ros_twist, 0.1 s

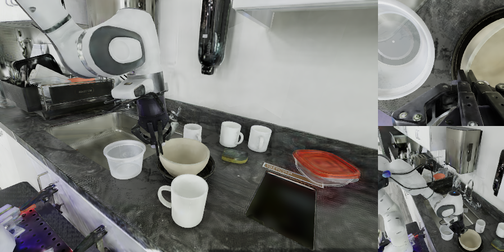R 383 -157 230, 10 -13 -99, 72 -68 16, 3. Camera 24 -474 499, 79 49 -37, 55 -83 7

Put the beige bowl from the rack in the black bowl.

twist: {linear: {x: -0.005, y: -0.001, z: 0.002}, angular: {x: 0.00, y: 0.00, z: 0.00}}
gripper: {position: 0.000}
